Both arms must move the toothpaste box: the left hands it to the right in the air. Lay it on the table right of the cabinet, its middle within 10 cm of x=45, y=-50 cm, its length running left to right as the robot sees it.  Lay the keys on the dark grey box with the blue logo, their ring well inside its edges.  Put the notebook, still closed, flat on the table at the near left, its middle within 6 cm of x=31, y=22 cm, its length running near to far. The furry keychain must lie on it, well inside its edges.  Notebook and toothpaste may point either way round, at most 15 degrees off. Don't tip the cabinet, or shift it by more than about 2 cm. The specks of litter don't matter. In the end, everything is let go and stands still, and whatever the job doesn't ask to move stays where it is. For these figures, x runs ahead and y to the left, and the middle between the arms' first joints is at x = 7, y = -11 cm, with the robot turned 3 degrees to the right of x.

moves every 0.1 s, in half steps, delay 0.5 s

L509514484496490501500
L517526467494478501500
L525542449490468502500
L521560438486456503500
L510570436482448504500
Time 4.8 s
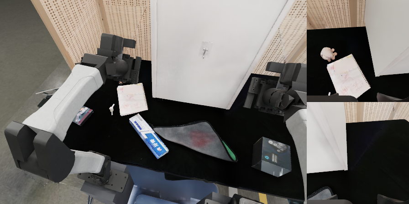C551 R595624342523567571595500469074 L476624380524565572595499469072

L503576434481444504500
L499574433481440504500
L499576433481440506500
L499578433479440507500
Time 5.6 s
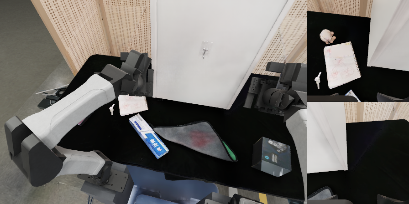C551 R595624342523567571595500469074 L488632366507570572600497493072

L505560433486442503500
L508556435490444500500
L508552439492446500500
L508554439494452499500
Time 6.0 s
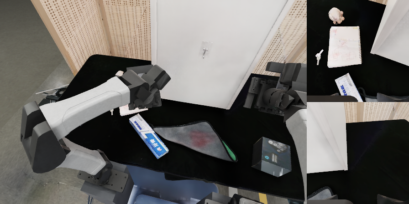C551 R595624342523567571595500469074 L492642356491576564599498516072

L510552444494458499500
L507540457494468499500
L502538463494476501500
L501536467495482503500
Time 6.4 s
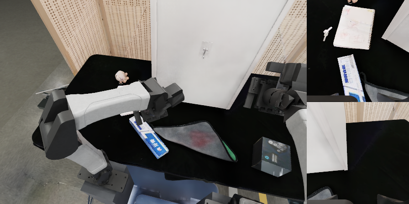C551 R595624342523567571595500469074 L496651345477581554593501538072

L501538467495488503500
L496536472495492505500
L490534476495492507500
L491534478495494507500
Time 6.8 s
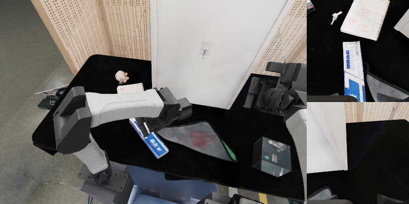C551 R595624342523567571595500469074 L499656339470582549586500551072

L493536477495496507500
L491536478495496507500
L493534479495496507500
L494532481495496507500
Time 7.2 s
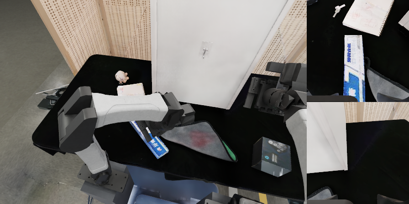C551 R595624342523567571595500469074 L501659336469582548583498556072

L492528483495498507500
L489526486495498507500
L487522489496498509500
L485520489496498509500
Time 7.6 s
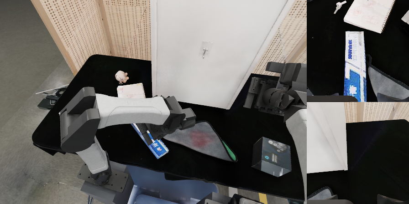C551 R595624342523567571595500469074 L501662333469582547582498557072

L485520489496498509500
L487520489495498507500
L488518491495498507500
L492510494
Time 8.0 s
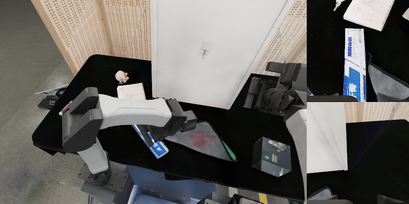C551 R595624342523567571595500469074 L502663333469583547582498557072

L495504497
hold
hold
hold
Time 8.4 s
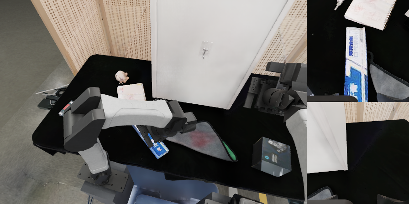C551 R595624342523567571595500469074 L502665332467582546582500558072

hold
L503514493
L508532488
L510546490
L513554495
L515548501503498493500
L515542505502498491500
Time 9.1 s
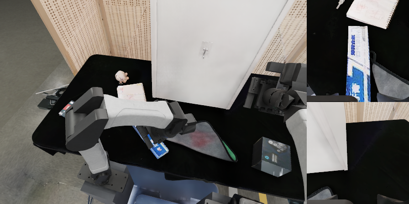C551 R595624342523567571595500469074 L501666331466583545581502558072

L513542503501500494500
L513536505
L516524507503500493500
L516518507503500493500
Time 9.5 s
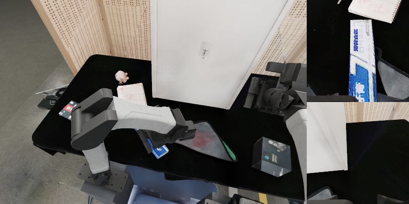C551 R595624342523567571595500469074 L500672329463582545581505558072

L513510505503500495460
L512506506501500496460
L507504505502500498470
L507504505502500498478
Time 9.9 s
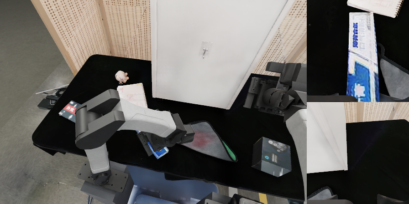C551 R595624342523567571595500469074 L500678329464582545581504558072

L507504505502500498478
L507504505502500498478
L507480505
L505456503
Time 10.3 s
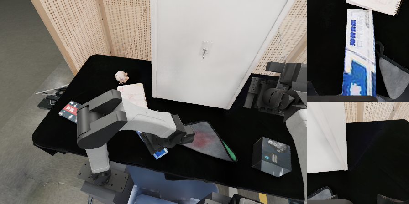C551 R595624342523567571595500469074 L501679329465582545581503558052

L507428503500506498490
L505404505502512498490
L501404504500528500490
L492414502499542504490
L486438501500554510490
L488454503501558512490
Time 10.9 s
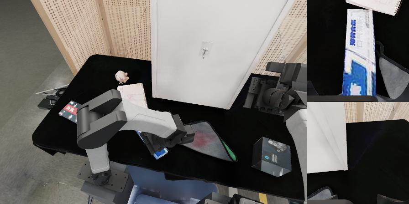C551 R595624342523567571595500469074 L501679329465582545581503558052

L491462506503562512490
L490468509505562511490
L492470510508562508490
L496468511510562506490
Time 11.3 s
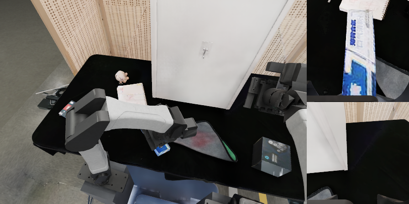C551 R595624342523567571595500469074 L503669329471584546585501552052

R479506499493510506500 L499468515510562506490
R459510499488522509500 L502468516510562506490
R438516498481532515500 L502470518510562506490
R431528493474542520500 L502470518510562506490
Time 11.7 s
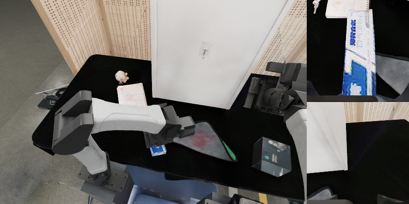C551 R595624342523567571595500469074 L502665327481585549597508524052

R436538482468550524500 L504470518509560504490
R441542475469556526500 L508470517509560502490
R440540473469558526500 L508470519509560502490
R438536473471558527500 L509472521509560502490
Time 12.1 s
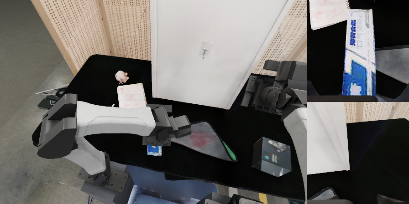C551 R591623343524567570594501466074 L501664327493585552599511496052

R436534474476556528500 L510472524509560502490
R436534474478556528500 L510472526510560500490
R435534474480554527500 L513470528510560500490
R433530478482554529500 L515468529510562498490
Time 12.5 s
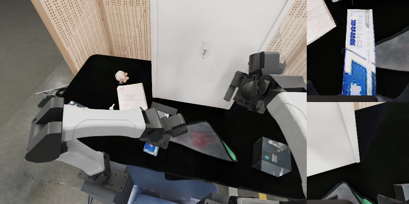C551 R578626345527577558586508450074 L501662328506584553593514467052

R432530481484554530500 L517468531512562497490
R430528483486554530500 L517470531512562497490
R427528486489552531500 L517470529514564497490
R423528487491552533500 L519468530513564495490
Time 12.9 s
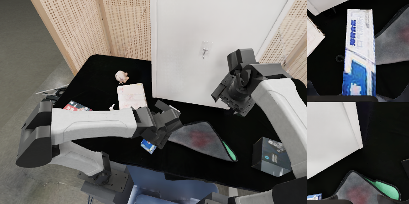C551 R567629344527586544571514431074 L500661330517585550581517444052

R424528489494552534500 L521466530513564495490
R426528490495548532500 L521466528515560493490
R444528490493538524500 L521468522514548491490
R452534488491528516500 L521466520514542491490
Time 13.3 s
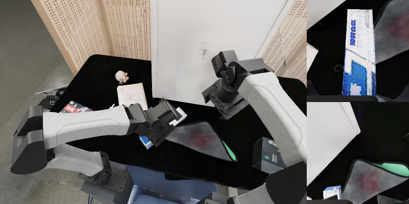C551 R558631343524590535553518417074 L501660332527585545565518426052

R459534491492522512500 L519468518512536489490
R461536492492516508500 L515470519512532491490
R470532495493512506500 L515468519512524489490
R475530498493510504500 L516468517512522489490
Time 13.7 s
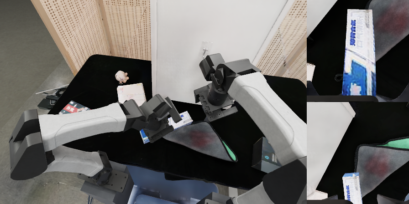C551 R545633342516594531528526407074 L501659336538585536540520410052

R479528497492506502500 L516468517511518487490
R478530495492504502500 L516466517511516487490
R478530495494502501500 L515466519512516489490
R483526496494502499500 L514466517512512489490
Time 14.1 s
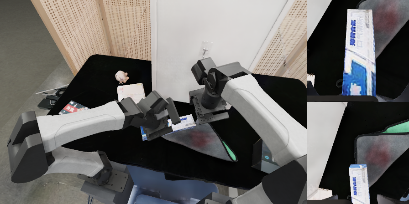C551 R539635342514595529517527405074 L502658337543585530525521406052

R483526496494502499500 L514466517512512489490
R483526496494502499500 L514466517511512487490
R487524497494502499500 L514466517511510487490
R491522496494502499500 L514466517511508487490
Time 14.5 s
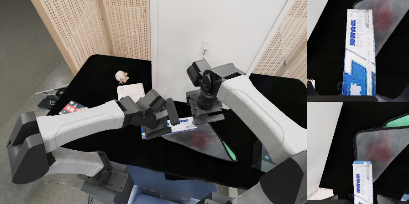C551 R537636342513595529514527405074 L502658338545585527518521404052

R497522495493502497500 L516466515511506487490
R497522495493500497500 L514466515511504487490
R497522495493500497500 L514466517511502487490
R497522495493500497500 L514468515510502490490
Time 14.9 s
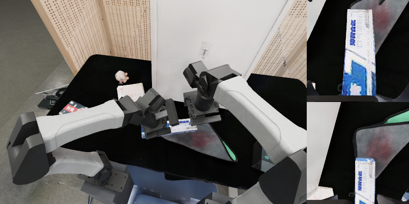C551 R534637342513595529514527405074 L502658338546585525513521403052

R497520495493500497500 L511476512506502492490
R499514496 L510482508505500495490
R500506498 L505488505
R502500498 L502494502
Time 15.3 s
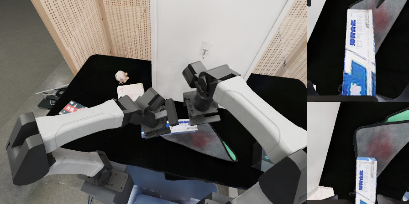C551 R534638342512595529513527405074 L502658338548584525512522403052

hold
hold
hold
hold
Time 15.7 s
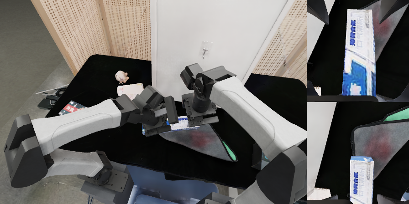C551 R533640341513596526514524404074 L503655340551582527512524404052

R502520498500502500500
R502542500500506502500
R499556504
R496550517505504503500
R492534528510502506500
R491534531510502506500
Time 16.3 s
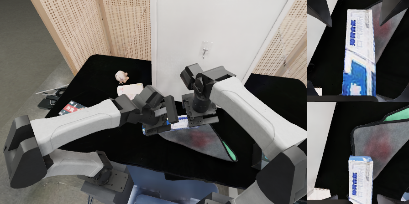C551 R533641341514596526513524404074 L504654340552581527512525404052

R494534526507502505500
R495534522
R496530519 L504500499
R498526517 L506498499
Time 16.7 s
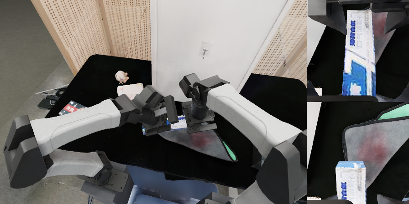C551 R534650339515596521512520403074 L504654340552581528512525404052

R499518515502500500460 L506498499
R501514514502502500460 L506498499
R502514508500500498468 L506498501
R503510503500500498489 L509496502
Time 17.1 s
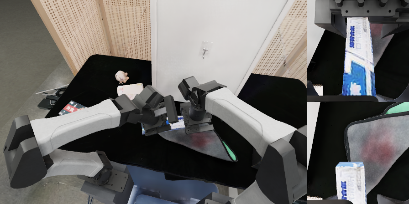C551 R533654342513596525511523403074 L503654341550581529513526404052

R501504512502500500507 L507498496498506498490
R503504512 L507500496
R500504510 L507498496
R500502510 L505498497
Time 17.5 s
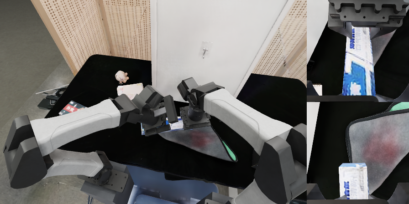C551 R532656343513596525511524404031 L502655341550582529514525404052

R500500510 L505498495
R500498510 L505498495500504498523
R500498508 L505498495498502498523
R499498506 L502500498500502498521
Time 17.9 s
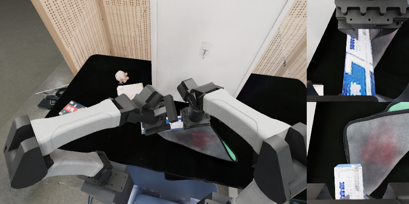C551 R533657342514596524511523403029 L503654341550581529514526404052

R502496498 L484512500500496508500
R506498488 L469526497499492515500
R506498488 L467528497497492515500
R506498488 L469528497497492515500
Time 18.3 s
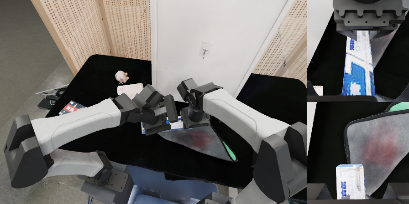C551 R533657343513596525511524403029 L504653341553580528513525404063

R529498491 L457508489497494513500
R552498496 L449480483498496509500
R575494497 L439458483497492507500
R581486496 L434446489497486505500
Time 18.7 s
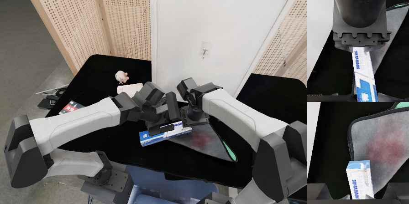C551 R532657345512595527511526404029 L507651341557577527511525404074

R574474493503496503500 L432456509496472509500
R570472490503494505500 L429474522492462512500
R567472487501494506500 L433496532489454515493
R568474482499494504500 L439510537485448516493
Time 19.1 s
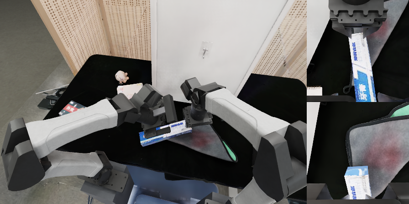C551 R538659345515596524510523403029 L502652339553581527511524404074

R567474479499494504500 L448512541485446514494
R566474475499494504500 L453512544484446510500
R566472475499494504500 L453508546487444507495
R566472475499494504500 L455506545487444505500
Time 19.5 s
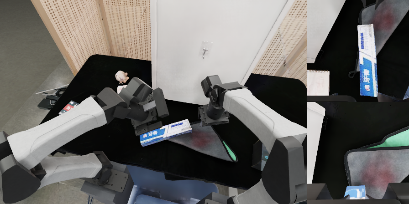C551 R553656345516596524507523403029 L492646340546583532523524406072

R564472477497492505500 L457506545487446505500
R565468481499492504500 L457508547486446503500
R567464489501492504500 L457508547486444501495
R568468491503494503500 L457510547486444501495
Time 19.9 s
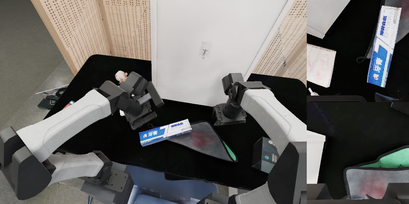C551 R567653343517596523504522403029 L482649345529589534544519412063

R568476493499496504500 L459508546485444499493
R568486493497496505500 L461508546485446499500
R569494498495496503500 L461510546485446497500
R569498498495498503500 L461510546487446497500
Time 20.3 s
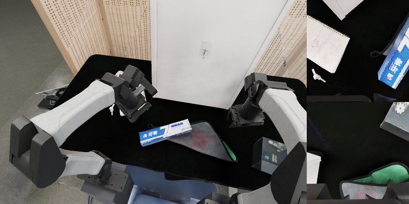C551 R579652339516597519503519402029 L476651351518593534563516424060

R570502502495500503500 L459512544487444495494
R573504506495502505500 L459512544487444495494
R572510510495504505500 L461512544486444493495
R573516512493504504500 L463514545486444491500
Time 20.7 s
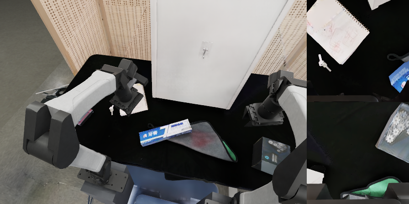C551 R593648338517597519500520402029 L468654357507596528581511442052

R569522513493506504500 L459520546488446491500
R569524515493506504500 L458528549487448489500
R570528517493510504500 L461536546491460490500
R572530518490510502500 L468540546496470491500
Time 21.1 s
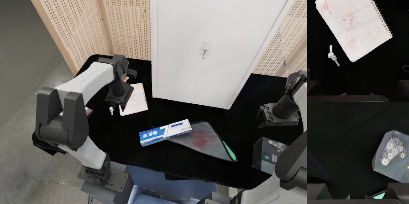C551 R608649337517597514496515401029 L460656364500598520595507469044

R570534519490512502500 L479538542500484492500
R569538515488512501500 L484534545505490493500
R567542513488512501500 L489524543507494494500
R566546511488514501500 L491518541509496494500
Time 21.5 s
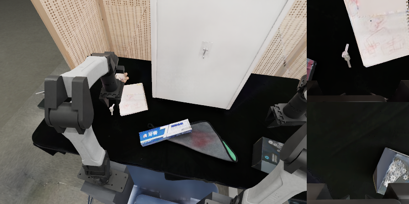C551 R620653339516598509491511401029 L452660370497599512600504494045

R559552509490514502500 L496510536509498496500
R549554507490512502500 L497506531507498496500
R532542505494510501500 L498504527507500496500
R518538506496508501500 L500504525505500497500
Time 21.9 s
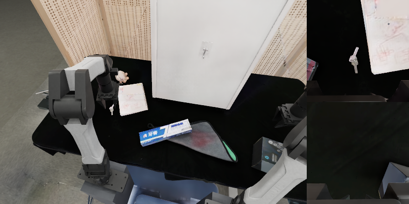C551 R633659342516599503484506401029 L448666372497600507600502503045

R510534506500506500500 L499504523505500497500
R510536510 L499504523505498497500
R510534510 L498504519
R508536506 L499502513
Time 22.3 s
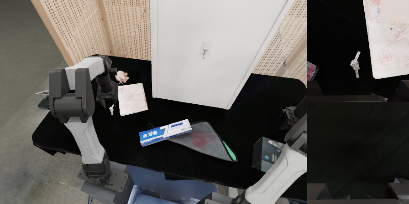C551 R642668343515599497479500402029 L447667374498600509600502504045

R506536507 L499500506
R505534505
R505534505
R505530505
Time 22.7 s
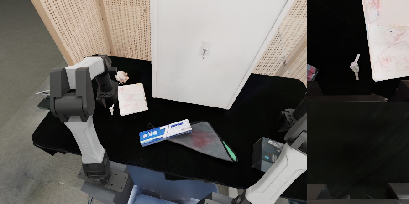C551 R643672343514599496478499402029 L447668376498600510600501504045

R505530505
R506530507
R503526505
R503522505
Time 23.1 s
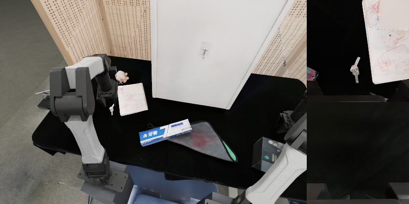C551 R643675343514599496478499402029 L447668377499599511600500504045

R503518503
R503516505
R503516503
R501516504
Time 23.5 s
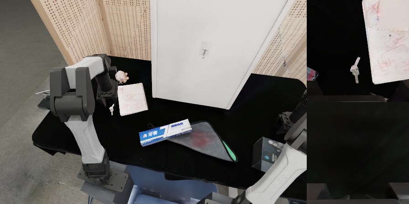C551 R644677343514599496478499402029 L447668377499599511600500505045

R500514502
R500508502
hold
hold
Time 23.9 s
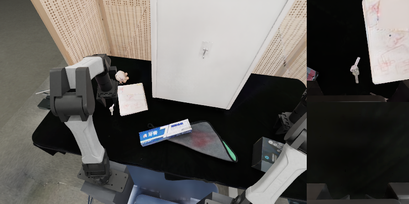C551 R644678343515599496478499402029 L447668377499599511600500505045

hold
hold
R500474502 L502480498500502500500
R500452502 L503458497
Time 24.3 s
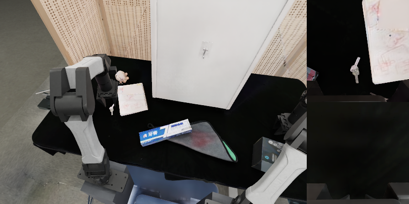C551 R644680344514599496476499403029 L447668377499599511600500505045

R500426502 L518450488506516499500
R500408500 L534452478512528497500
R484406493 L549464462517540494500
R468410487495498503500 L561474453521546493500
R444420480495494505506 L564484457522550491505
